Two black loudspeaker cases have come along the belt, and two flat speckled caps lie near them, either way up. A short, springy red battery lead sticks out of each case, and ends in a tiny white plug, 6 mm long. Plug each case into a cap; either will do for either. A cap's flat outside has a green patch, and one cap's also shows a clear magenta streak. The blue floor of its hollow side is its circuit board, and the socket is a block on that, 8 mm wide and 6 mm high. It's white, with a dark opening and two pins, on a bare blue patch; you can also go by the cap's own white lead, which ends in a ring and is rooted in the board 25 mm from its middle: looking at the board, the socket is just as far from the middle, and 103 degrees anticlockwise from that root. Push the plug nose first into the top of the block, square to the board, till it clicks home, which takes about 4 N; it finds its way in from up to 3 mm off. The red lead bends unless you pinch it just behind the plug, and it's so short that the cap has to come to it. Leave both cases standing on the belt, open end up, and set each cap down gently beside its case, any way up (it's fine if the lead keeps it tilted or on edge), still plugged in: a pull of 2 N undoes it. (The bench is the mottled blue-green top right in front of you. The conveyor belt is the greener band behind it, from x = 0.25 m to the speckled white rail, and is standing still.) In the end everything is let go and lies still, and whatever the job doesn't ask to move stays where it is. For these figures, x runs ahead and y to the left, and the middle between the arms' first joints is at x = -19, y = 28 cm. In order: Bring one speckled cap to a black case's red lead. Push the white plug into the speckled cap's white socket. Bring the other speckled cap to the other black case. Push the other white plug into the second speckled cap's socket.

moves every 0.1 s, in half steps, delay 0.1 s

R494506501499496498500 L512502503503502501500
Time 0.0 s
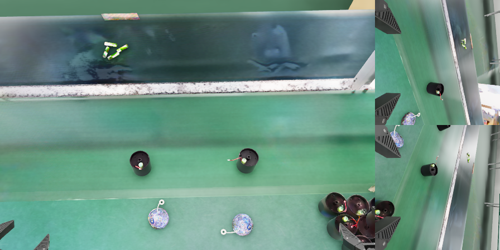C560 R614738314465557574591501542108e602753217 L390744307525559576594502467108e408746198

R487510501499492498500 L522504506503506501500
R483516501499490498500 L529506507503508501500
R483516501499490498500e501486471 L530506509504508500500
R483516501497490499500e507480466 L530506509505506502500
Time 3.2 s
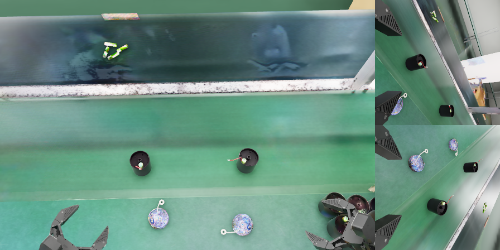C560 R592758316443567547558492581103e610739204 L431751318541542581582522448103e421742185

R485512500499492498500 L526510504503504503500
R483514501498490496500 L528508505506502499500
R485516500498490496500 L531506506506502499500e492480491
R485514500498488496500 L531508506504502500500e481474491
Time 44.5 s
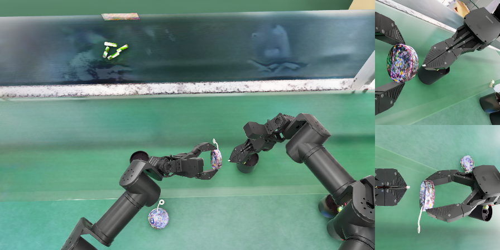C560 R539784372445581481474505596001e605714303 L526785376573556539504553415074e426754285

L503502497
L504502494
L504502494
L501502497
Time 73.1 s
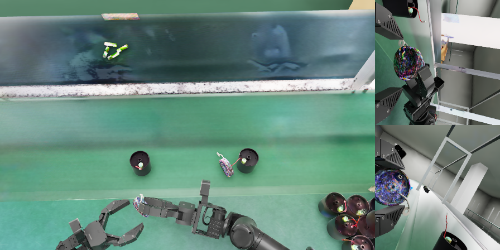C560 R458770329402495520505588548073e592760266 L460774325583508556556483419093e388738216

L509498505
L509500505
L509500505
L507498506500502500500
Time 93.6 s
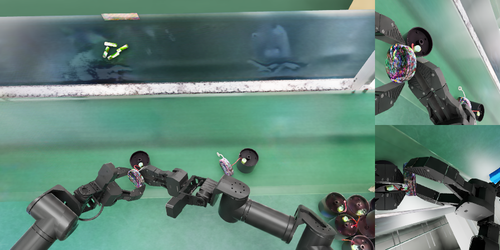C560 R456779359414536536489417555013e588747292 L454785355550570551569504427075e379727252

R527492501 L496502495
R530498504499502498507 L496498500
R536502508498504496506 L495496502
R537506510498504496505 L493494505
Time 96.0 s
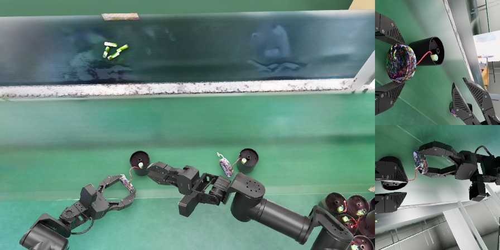C560 R465770358413534536490417555020e596744290 L445797355561547564570506429075e381735239

R518514512 L497500508505500496490e511518495
R517514510 L496502506
R517514510 L494498507504500498490
R516516512 L492496508506500499490
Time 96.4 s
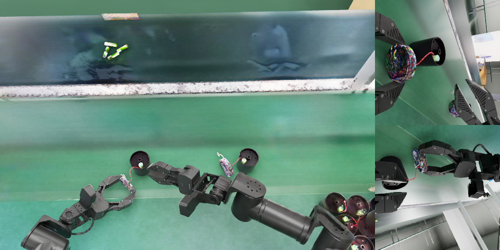C560 R465770358413534536490417555020e597743290 L445798355562544564570505429075e383737239

R516516512 L494498507
R516516512 L498498505
R518516512 L498498505503500497490
R515510509 L498498505
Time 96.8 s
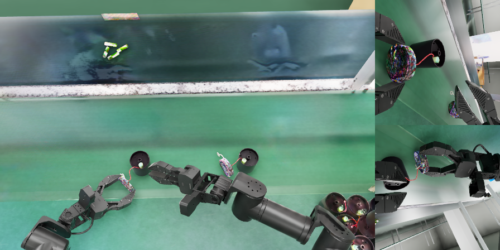C560 R466771359413535536490417555020e597743290 L444798356562542566570506429075e384738239

R511504506 L495502504
R508500503 L496498506504500498490
R505498502 L498498505
R505498502 L498500505504500498490
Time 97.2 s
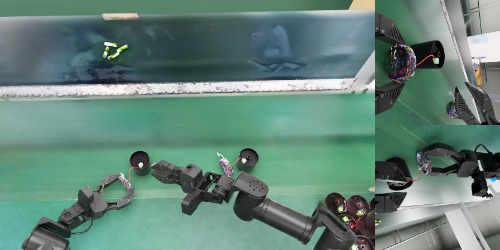C560 R468771360414535537490417555020e598743289 L444798356563541566570506429075e385740239

R505500502 L498498505
R505502502
hold
hold
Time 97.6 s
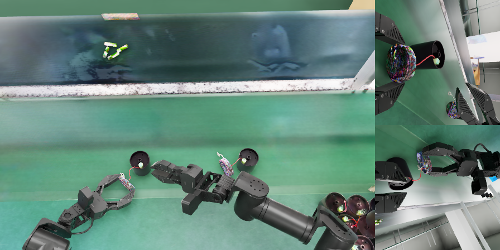C560 R468771360414536537489417555020e598743289 L443799357563539567570506429075e385741239

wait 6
R502494499500500500511 L500500500500500500514
R505490498500500500511 L500500500500500500510
R506488499500500500518 L492494492500500500510
R504490500500500500513 L484490483500500500505
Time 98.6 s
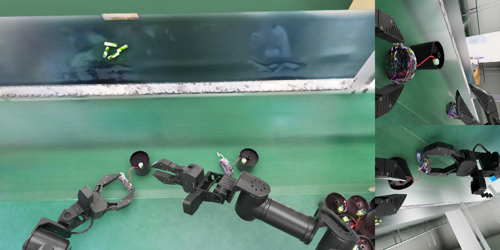C560 R469769359414536536489418556033e599742289 L443798357564539567570506429084e385740238

R504492500500500500508 L483492481
R504492500500500500513 L484490483
R504490500500500500511 L484486483
R504490500500500500508 L485486485
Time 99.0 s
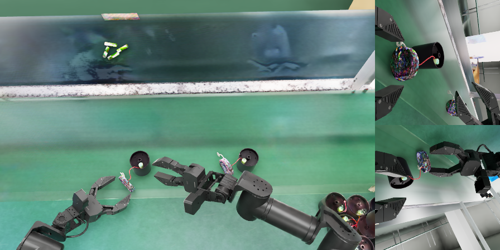C560 R470768359414536536489418556048e600741289 L439795353564539567570507429086e382736236

R504490500500500500512 L487488486500498500505
R504492500500500500510 L488486488500498500505
R504492500502500499507 L491486489
R503494501 L492488491
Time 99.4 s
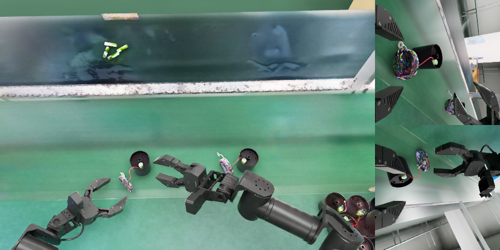C560 R471766359414536536489418556059e601741289 L437792351563539567571507430090e380731234

R503494501500502500511 L492488492
R503494501500502500511 L493488494
R502496499500500500508 L496488495
R502498499 L496488495
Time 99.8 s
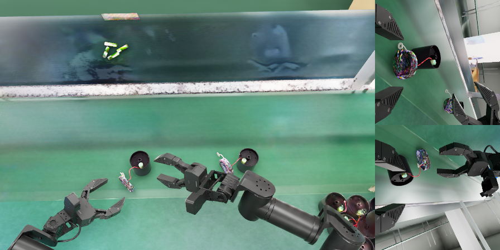C560 R471765359414536537489418555068e602741289 L436790349563539567571507430091e378728234

R502498499 L496490495
R502496499 L496492495
L497494497
L497494499
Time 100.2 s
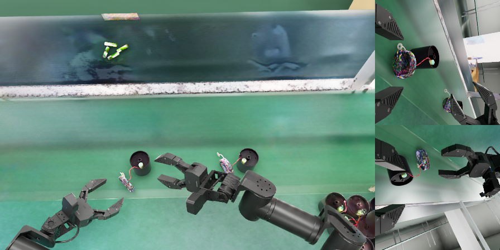C560 R471764358414536536489418556069e602740289 L435788348563539567571507429091e377726233

L497492499e501500493
L497492499e501500493
L499494498
L499496498
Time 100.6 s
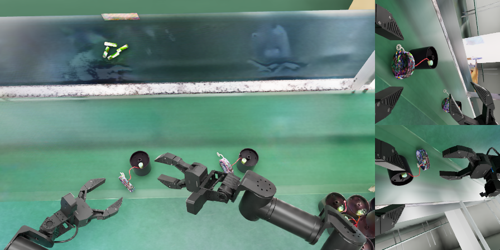C560 R471765358414536536489418556069e602740289 L435787348563539567571507430091e377725233

L499496498
L499496498
L497496499
L497496499
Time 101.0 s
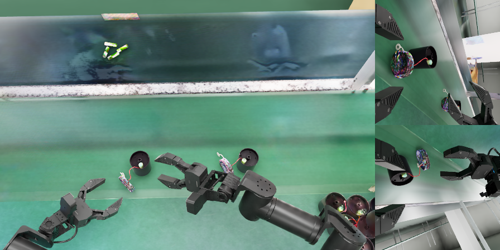C560 R471765358414536536489418556069e602740289 L435786348563539567571507429091e377724232

L497496499
L499496498
L499494498
L497494499
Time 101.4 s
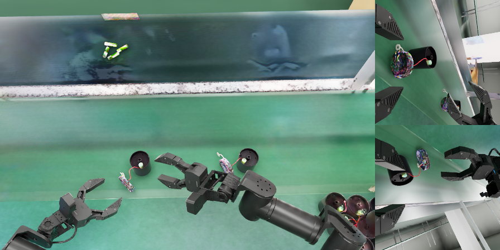C560 R471765358414536536489418556069e602740289 L435785348563539567571507429091e376723232

L497496499
L500496500
hold
hold
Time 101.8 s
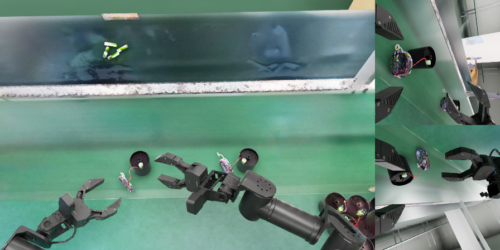C560 R471765358414536536489418556069e602740289 L435784348563539567571507429091e376722232

hold
hold
hold
hold
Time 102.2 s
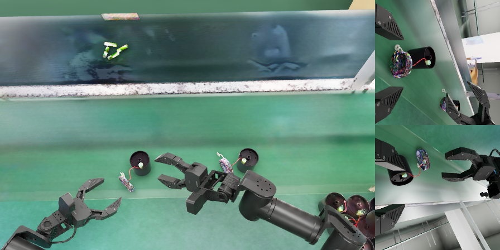C560 R471765358414536536489418556069e602740289 L434784348563539567571507430091e376722232

hold
hold
hold
hold
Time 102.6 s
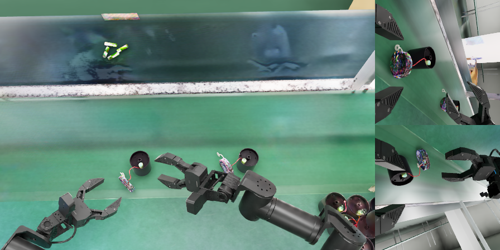C560 R471765358414536536489418556069e602740289 L434784348563539567571507430091e376722232

hold
hold
hold
hold
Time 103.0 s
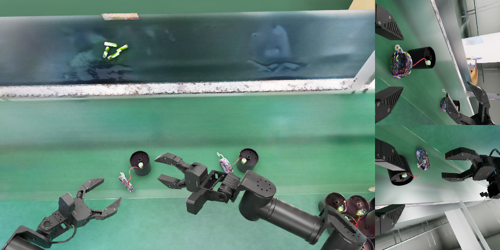C560 R471765358414536536489418556069e602740289 L434784348563539567571507430091e376722232

done
